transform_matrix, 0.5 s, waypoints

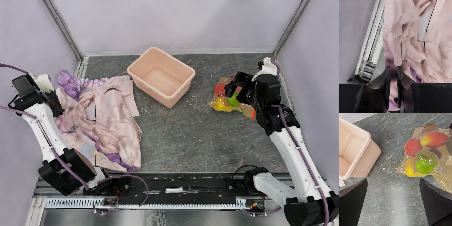R 315 -233 284, 89 11 -44, -6 -93 -36, 85. L 255 485 224, 52 24 -82, 36 -93 -4, 9. Camera -162 7 960, 48 3 -87, 1 -100 -3
right matrix: 0.450 -0.062 0.891 0.315 -0.349 -0.930 0.112 -0.233 0.822 -0.361 -0.441 0.284; gripper: 0.085
left matrix: 0.774 0.365 0.517 0.255 0.278 -0.930 0.239 0.485 0.568 -0.041 -0.822 0.224; gripper: 0.009

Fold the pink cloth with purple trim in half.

left matrix: 0.759 0.374 0.533 0.261 0.274 -0.926 0.259 0.489 0.590 -0.051 -0.806 0.227; gripper: 0.006
